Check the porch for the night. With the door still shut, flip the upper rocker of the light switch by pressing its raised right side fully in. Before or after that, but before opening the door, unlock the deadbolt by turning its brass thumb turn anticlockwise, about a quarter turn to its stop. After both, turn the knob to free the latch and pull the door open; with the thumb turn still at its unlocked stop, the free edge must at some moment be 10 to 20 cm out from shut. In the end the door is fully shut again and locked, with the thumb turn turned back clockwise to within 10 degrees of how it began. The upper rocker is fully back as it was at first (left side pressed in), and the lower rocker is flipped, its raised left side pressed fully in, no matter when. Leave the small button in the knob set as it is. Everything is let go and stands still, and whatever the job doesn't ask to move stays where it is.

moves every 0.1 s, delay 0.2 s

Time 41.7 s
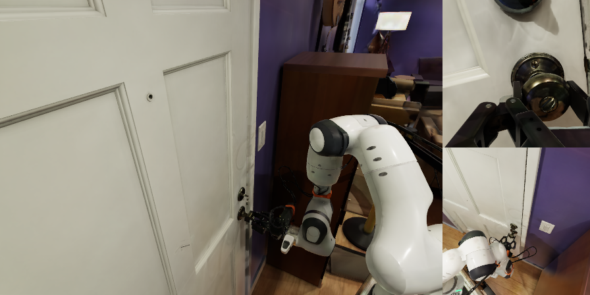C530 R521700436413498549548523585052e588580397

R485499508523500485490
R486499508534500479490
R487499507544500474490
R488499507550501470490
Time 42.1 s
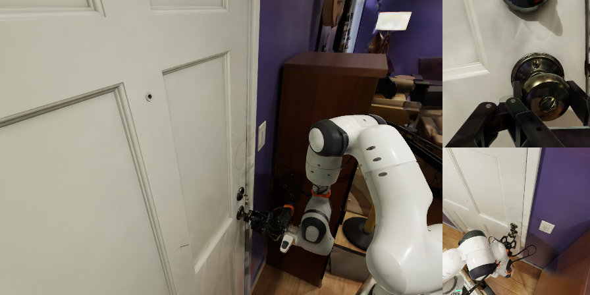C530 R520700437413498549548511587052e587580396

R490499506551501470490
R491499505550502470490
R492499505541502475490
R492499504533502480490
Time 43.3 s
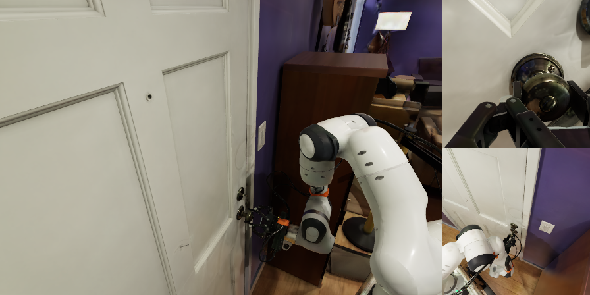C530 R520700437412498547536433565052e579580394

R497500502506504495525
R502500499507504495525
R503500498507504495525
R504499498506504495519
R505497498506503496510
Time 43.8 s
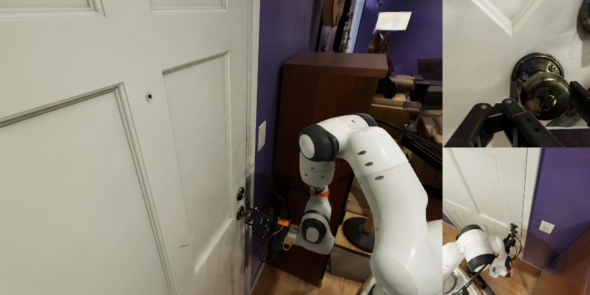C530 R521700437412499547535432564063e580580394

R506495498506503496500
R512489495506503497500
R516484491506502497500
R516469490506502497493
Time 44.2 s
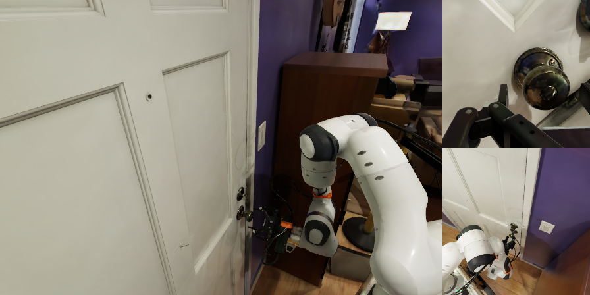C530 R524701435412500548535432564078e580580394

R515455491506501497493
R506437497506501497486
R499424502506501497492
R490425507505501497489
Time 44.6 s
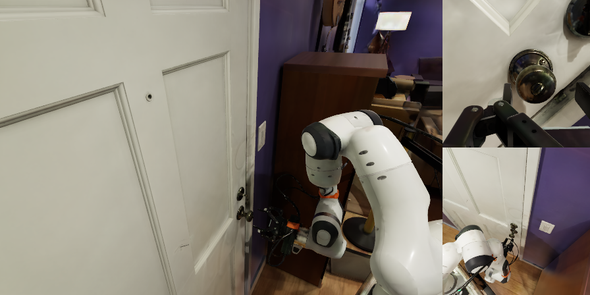C530 R530697432413499549536431563070e582576392

R484433509504501496500
R476450511503501496500
R470466511502501496500
R469480512502502496500
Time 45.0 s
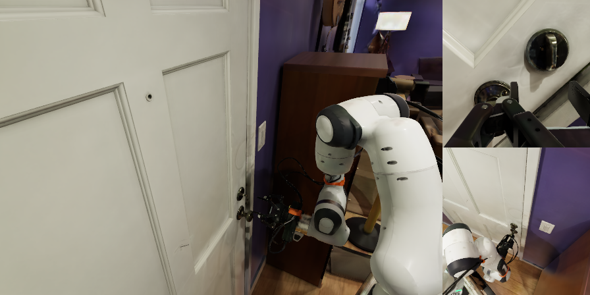C530 R529679435413497549537430561058e586562382

R470490513502502496500
R475495513502502496500
R479496514502502496500
R484497512502503496500
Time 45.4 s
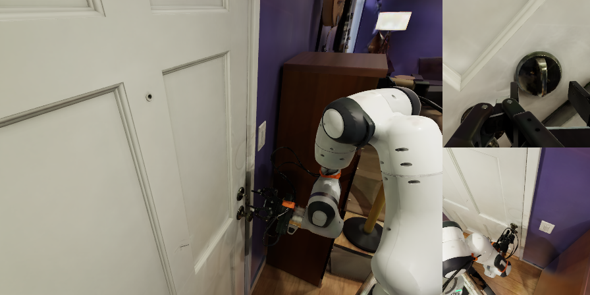C530 R522673436412497548536429561058e586556377

R487497511502503497500
R489497509501503497463
R490497508501502497463
R490497508502502497466
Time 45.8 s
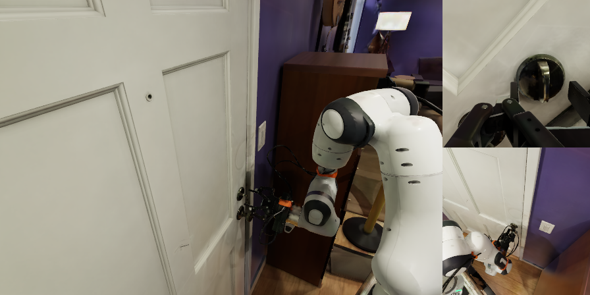C530 R520673438412497548535429561056e585556376

R490497508502502497475
R490496507502502497485
R493496504502501497494
R497496501
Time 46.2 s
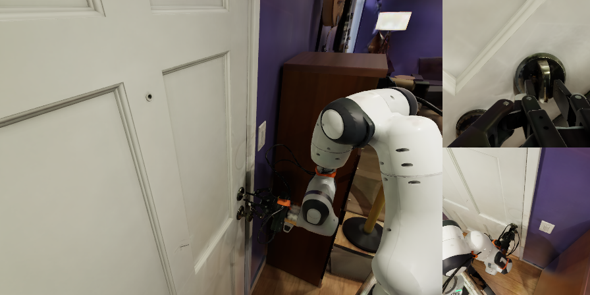C530 R519673439413498549535429561023e584556376

R501498500
R503499500
R504501499
R504501498
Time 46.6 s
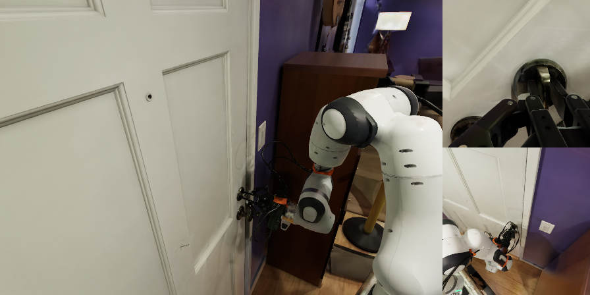C530 R517672440413500549534428560020e584555374

R503501498
R503501499
R503500500500501501480
R502500500500501501480
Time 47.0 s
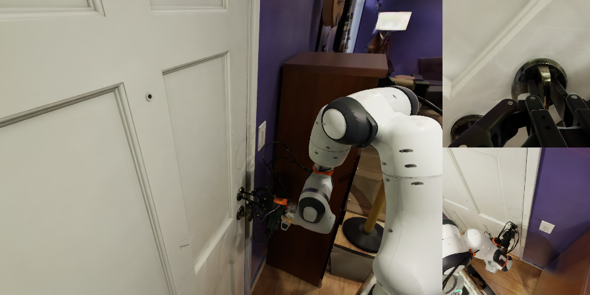C530 R517672440413500549534427559020e584555374

R502499501494500504482
R501500499488500507491
R501500499474500516491
R501500499462500523491
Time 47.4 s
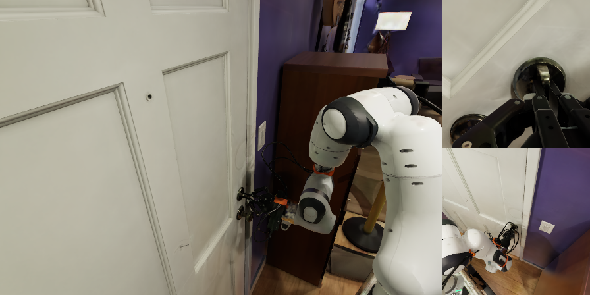C530 R517672440413500550535428560010e584555374

R501500499451500529491
R501500499445500532491
R501500499442499534491
R501500499441499535491
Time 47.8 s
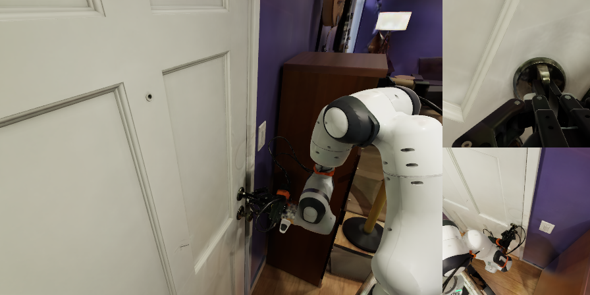C530 R517672439414499551547461579010e585555375

R502500499442499534491
R502500499444498533491
R502500498455498527491
R502500498464498521491
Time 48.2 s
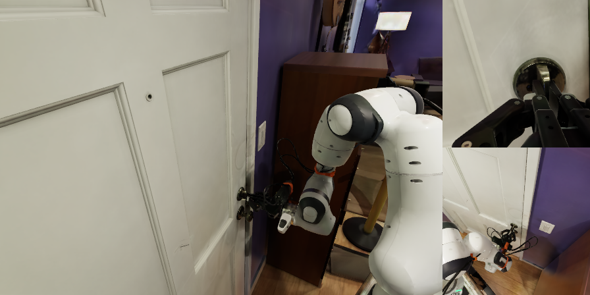C530 R517672439415499552550525583010e588555376

R502500498477498514491
R502500498486498508491
R502500498492498505491
R502500498495498503491
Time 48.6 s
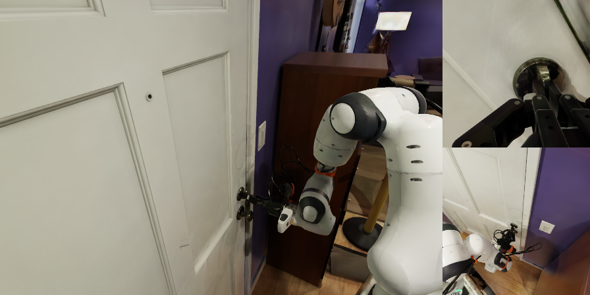C530 R517671439415500552542559569010e589555376

R502500498496498503491
R502500498496498502491
R502500498496498502491
R502500498496498502491
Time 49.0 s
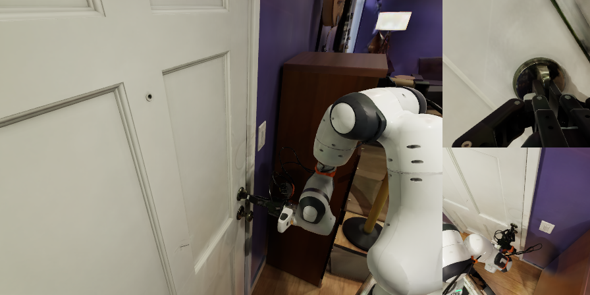C530 R517671439415500552541561568010e590555376

R504500497496498502530
R507500495496498502530
R511499493496498502529
R513496492497498502520
R519488495495497504510
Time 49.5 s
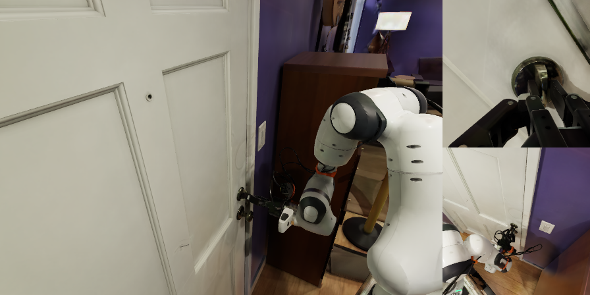C530 R518672438415500553542562567024e590555376

R525479499493497506500
R533465512487498510495
R538454523483498513500
R539444538477498516493
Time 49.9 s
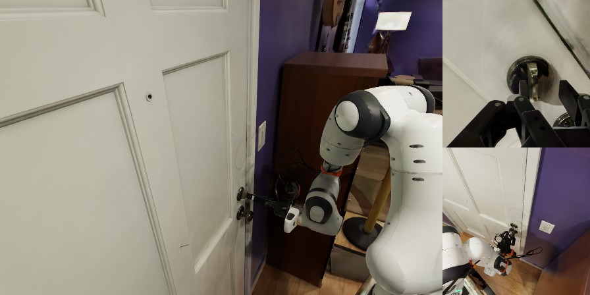C530 R524671438415501552541565564039e593553375

R538439548472497517500
R535436556469497517492
R532435561468497517500
R531437562468497517492
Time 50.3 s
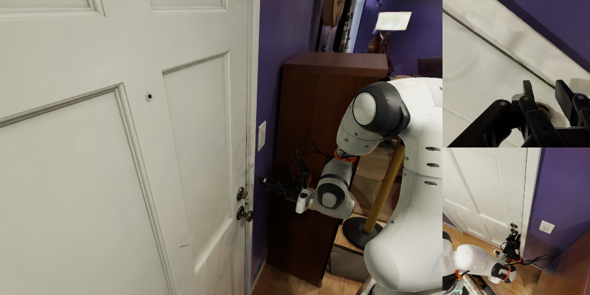C530 R536656449415499553529583548031e600547367

R530440562468496518500
R523450558471496516494
R516459555474497514500
R501474545480497509500
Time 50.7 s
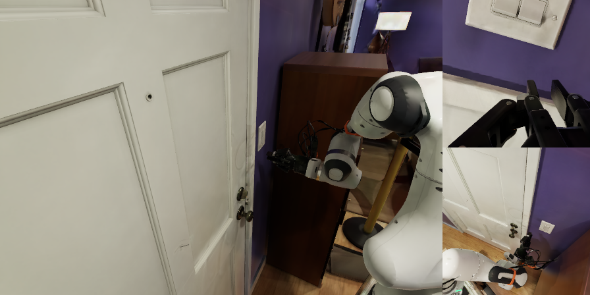C530 R547636467415499553512597522022e604543360

R489485537485496506500
R482496527490496503500
R477505521493496501500
R478509515495496500500
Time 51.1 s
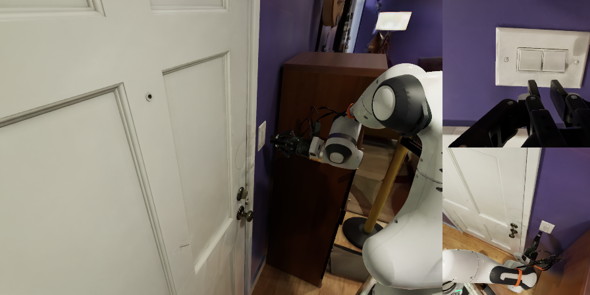C530 R550625479416498554501600505020e604543359

R481510512496497500500
R486508511497498500500
R490507510497498500500
R491505510497498500500
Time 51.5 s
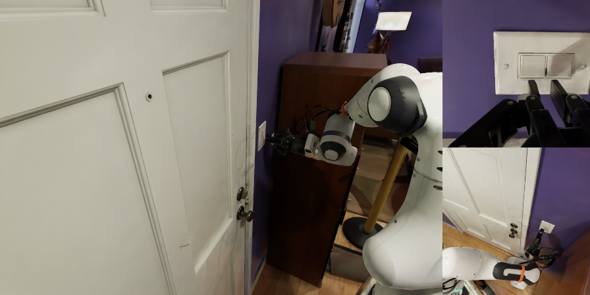C530 R546625482415499552501600503020e603544361

R492505509497498500500
R492505508497498500500
R492505508497498500500
R492506507497498500500
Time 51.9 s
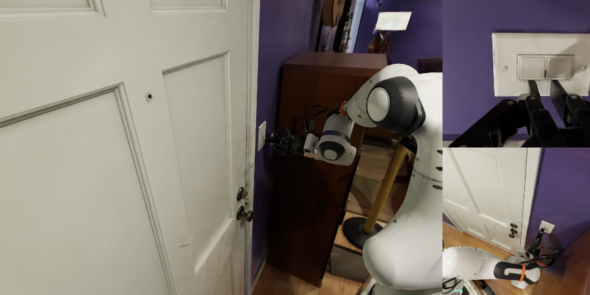C530 R546625482415499552501600502020e603544362

R492505507
R494505504
R497503502
R497502501
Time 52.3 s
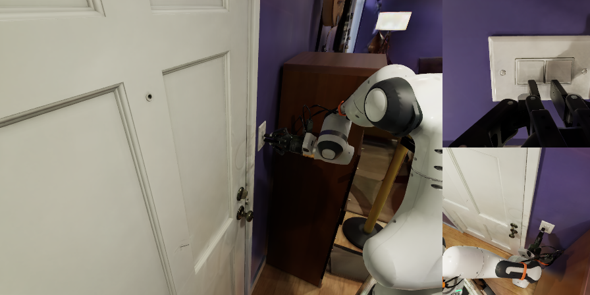C530 R544626484414500551500600500020e603545363

R497500501
R495499502
R494499503
R492499503
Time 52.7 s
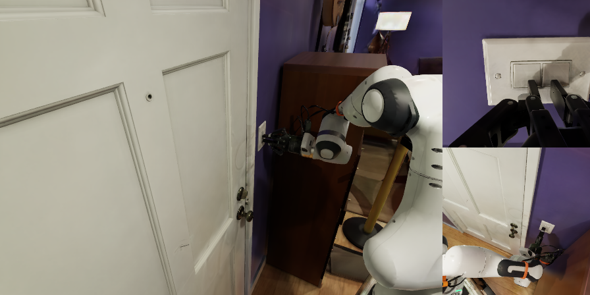C530 R544627485414501551501600500020e602546365

R491499504
R489498505
R488498506
R489498505
R492498504
R492498504
R492498504
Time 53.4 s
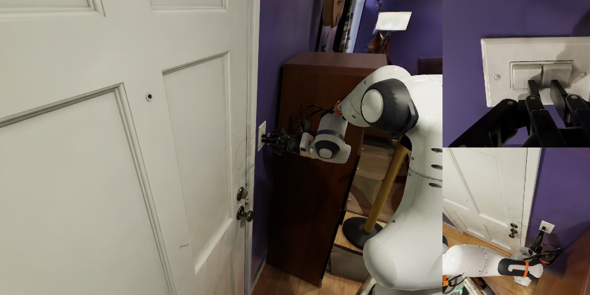C530 R542627485414501550501600499020e602546365

R492498504
R492498504
R492498504
R492498504
R495498502
R499498501
R506499496
R514499492
R523499486501501501513
R533499481501501501513
R537497475501500502529
R538493470501500502520
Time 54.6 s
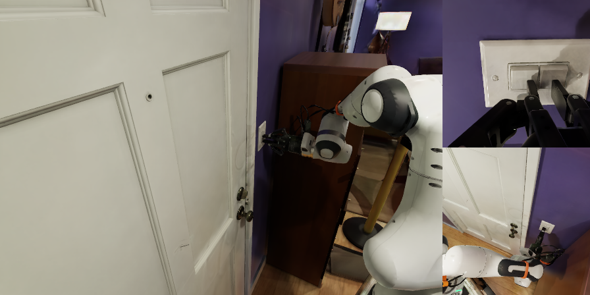C530 R545628485414502551502600499027e603546365

R537490468502500503537
R535487466502500503528
R531487467502499503532
R527487469502499503524
